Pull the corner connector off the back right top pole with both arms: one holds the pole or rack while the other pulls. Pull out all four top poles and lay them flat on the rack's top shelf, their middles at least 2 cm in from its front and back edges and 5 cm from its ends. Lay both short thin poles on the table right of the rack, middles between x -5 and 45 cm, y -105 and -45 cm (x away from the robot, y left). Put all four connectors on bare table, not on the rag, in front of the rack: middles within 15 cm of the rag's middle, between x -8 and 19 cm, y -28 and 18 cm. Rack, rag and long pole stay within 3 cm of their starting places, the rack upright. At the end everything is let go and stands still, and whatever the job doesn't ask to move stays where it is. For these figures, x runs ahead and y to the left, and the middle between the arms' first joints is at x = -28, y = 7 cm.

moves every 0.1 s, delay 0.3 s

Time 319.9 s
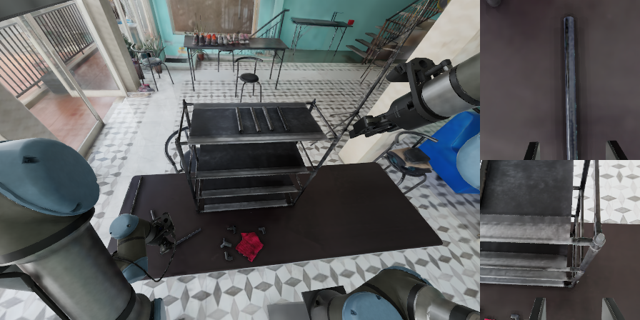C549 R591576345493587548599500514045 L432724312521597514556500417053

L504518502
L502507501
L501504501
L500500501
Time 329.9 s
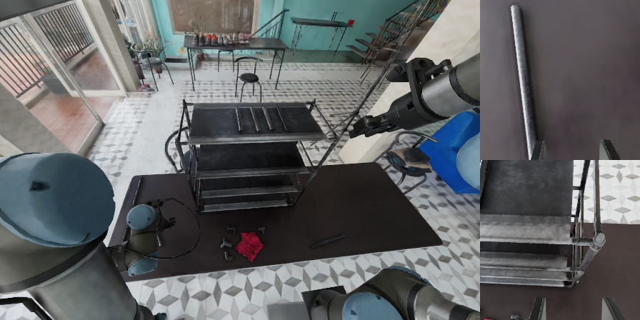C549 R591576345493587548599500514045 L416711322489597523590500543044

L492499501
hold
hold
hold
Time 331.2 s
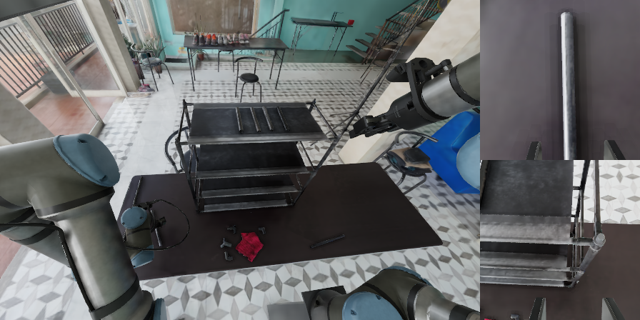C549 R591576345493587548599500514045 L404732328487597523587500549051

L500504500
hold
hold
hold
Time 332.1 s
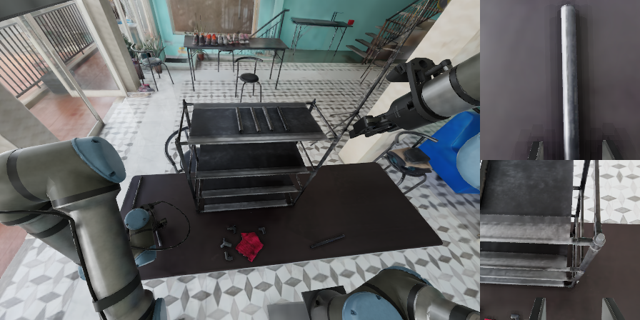C549 R591576345493587548599500514045 L403737329487597523587500549032

L500500501500500500490
L500500500500500500490
L500500500500500500490
L504490498
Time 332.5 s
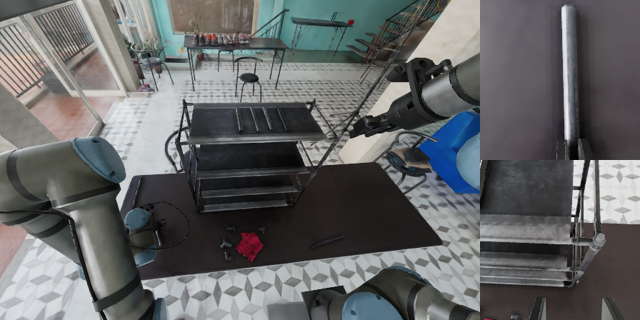C549 R591576345493587548599500514045 L403737330487597523587500550011

L509480495
L524465489500501500490
L536457485500503500490
L554464480500506500490
L564477478500509500490
L573491476500511500490
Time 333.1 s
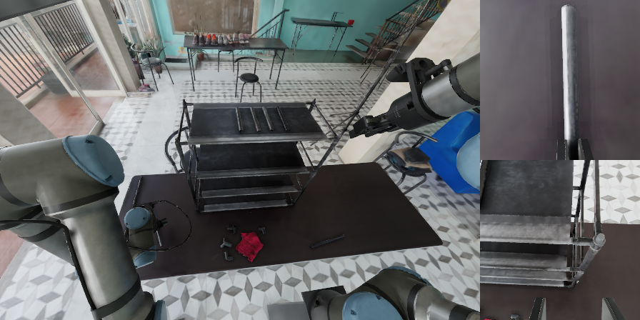C549 R591576345493587548599500514045 L410726326488597522588500548011

L574494477500512500490
L575497479500513500490
L575497481500514500490
L576497486500515500490
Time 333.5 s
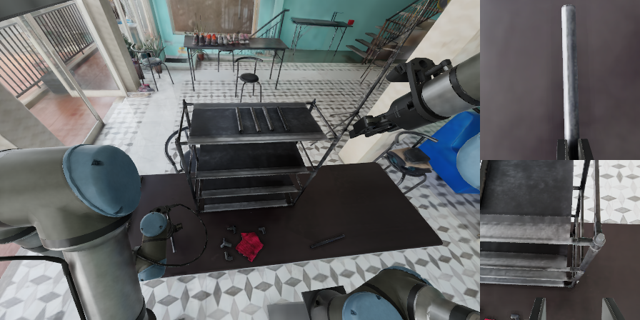C549 R591576345493587548599500514045 L435720318491597524593500537011

L576497489500515500490
L577498493501516500490
L577498495501516500490
L578499500500518500490
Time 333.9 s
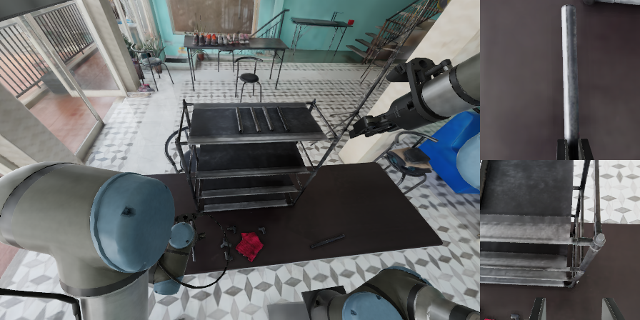C549 R591576345493587548599500514045 L463720311495597525598500519011

L578500502500518500490
L578501505500519500490
L578501505500519500490
L577500507500520500490
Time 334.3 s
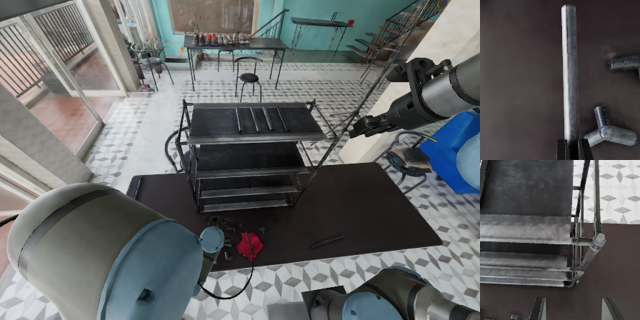C549 R591576345493587548599500514045 L492719311501597526600500497011

L577500507500520500490
L577500509500520500490
L577501510500520500490
L577501511500521500490
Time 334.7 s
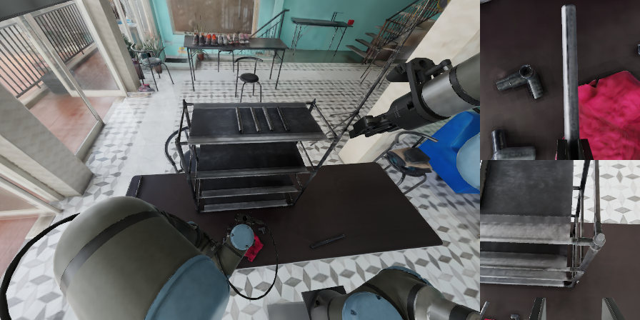C549 R591576345493587548599500514045 L520719313508597525596500472011

L576501511500521501490
L577501512500521501490
L576502512500520500490
L576502513500520500490
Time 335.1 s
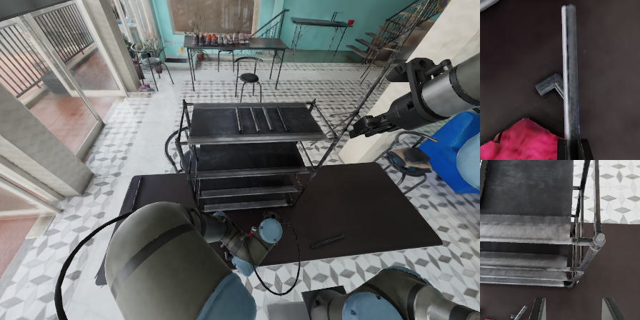C549 R591576345493587548599500514045 L549719317514597522585500448011

L576502513500521500490
L577502513500521500490
L576503512499521500490
L576503512500520500490
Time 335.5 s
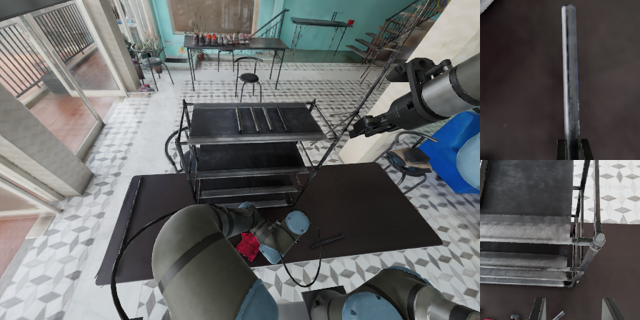C549 R591576345493587548599500514045 L577719322519597518569500428011

L575503512500521500490
L574507513500520500490
L570512512500520501490
L551524508500514501490
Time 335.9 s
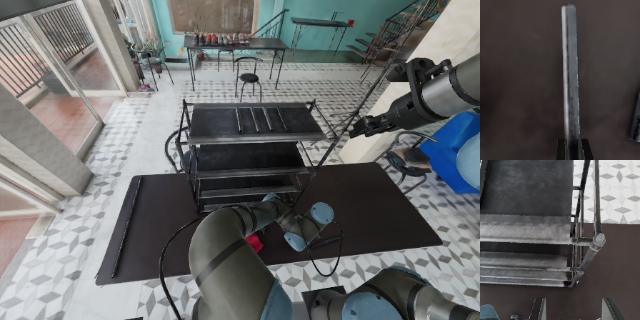C549 R591576345493587548599500514045 L606720327523596513548500412011

L532533504500509500490
L512535501499503500490
L505531500
L500522498
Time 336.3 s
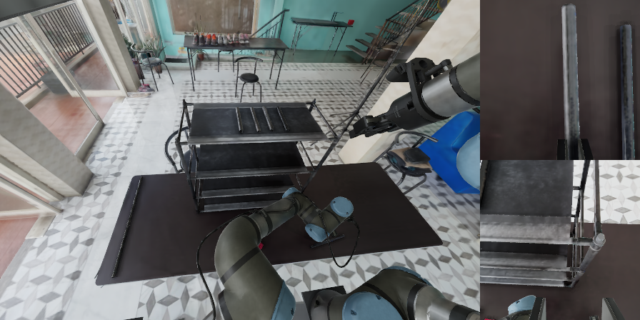C549 R591576345493587548599500514045 L626726330524597508530500405011

L500516499
L500507499
L501504499
hold
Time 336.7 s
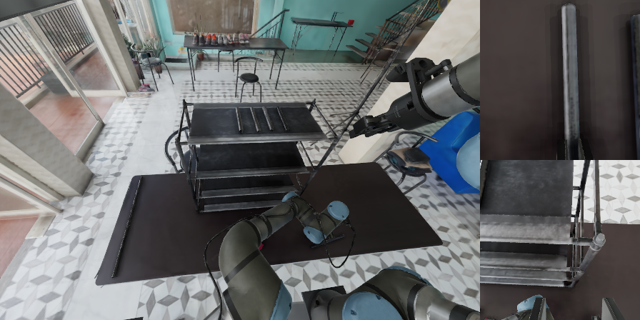C549 R591576345493587548599500514045 L627735330524597507529500404011

hold
hold
hold
L500500500500500500534
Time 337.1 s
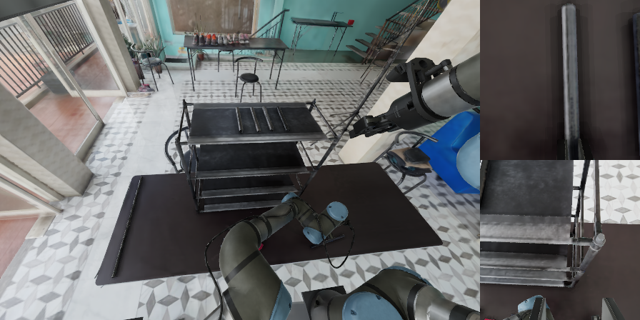C549 R591576345493587548599500514045 L627736330525597507529500404011

L500499500500500500534
L500499500500500500533
L500498500500500500521
L499488500500500500509
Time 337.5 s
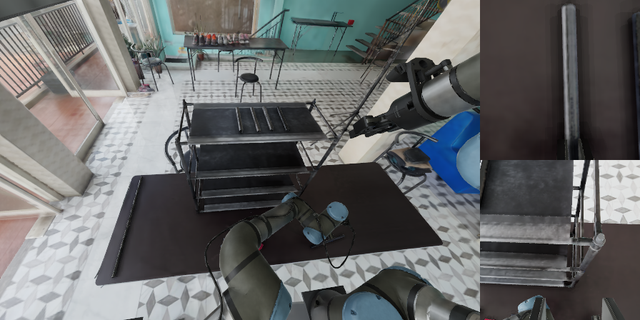C549 R591576345493587548599500514045 L627736330525597507529500404024

L499479500
L494459497
L489447495
L480441490
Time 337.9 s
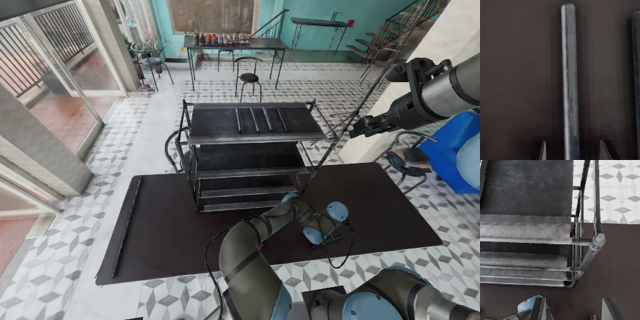C549 R591576345493587548599500514045 L627733330524597507529500404044

L474446489
L476460490
L482471493
L492486498
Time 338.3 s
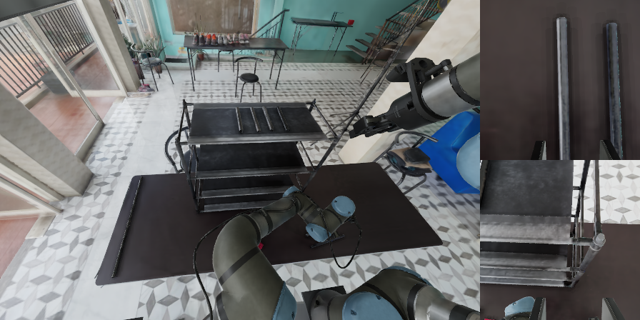C549 R591576345493587548599500514045 L620715326524597507529499404044

L496493500
L500497502
L500498502
L500498502
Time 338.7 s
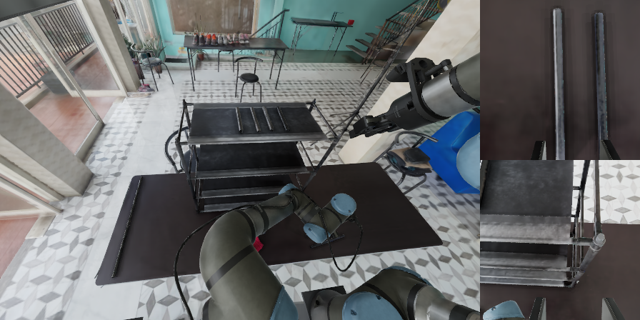C549 R591576345493587548599500514045 L616708324524597507529500404044

L500498501
L501498501
hold
hold
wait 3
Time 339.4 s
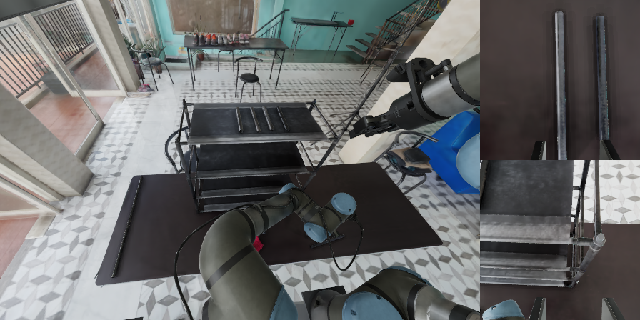C549 R591576345493587548599500514045 L616708325525597507529500404044

hold
hold
hold
hold
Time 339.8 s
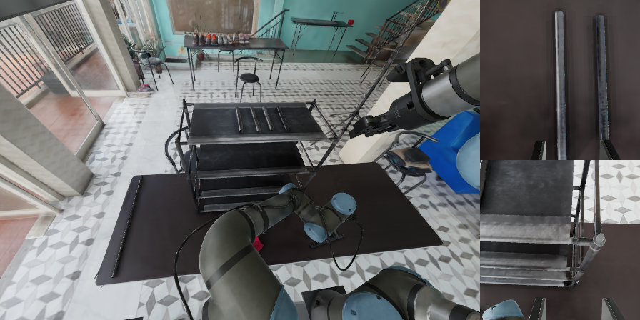C549 R591576345493587548599500514045 L616708325525597507529500404044

hold
hold
hold
hold
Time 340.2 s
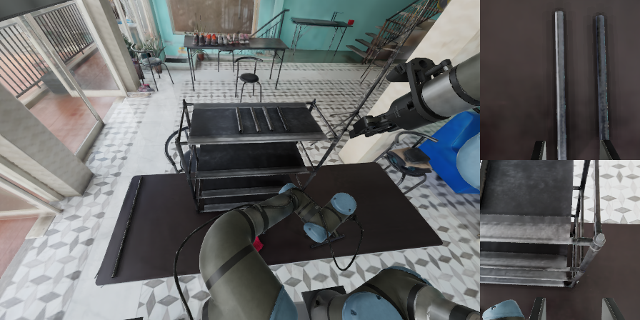C549 R591576345493587548599500514045 L616708325525597507529500404044

hold
hold
hold
hold
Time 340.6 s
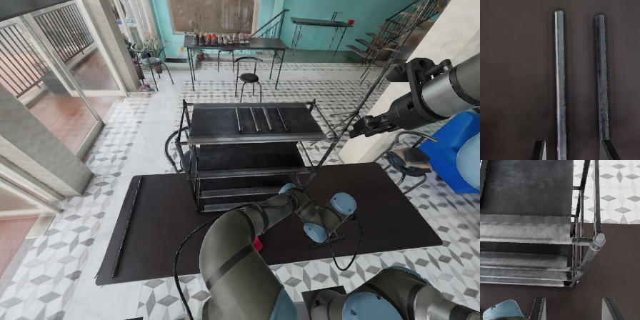C549 R591576345493587548599500514045 L616708325525597507529500404044

done
